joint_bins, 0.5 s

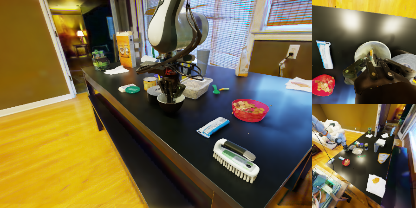R joints 31 40 -19 -115 24 152 84, 579 117 44, 0 0 -100, 100 4 0, 20. Camera 154 506 322, 73 -53 -44, -61 -79 -6

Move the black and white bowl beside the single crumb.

133 114 119 137 113 96 129 60
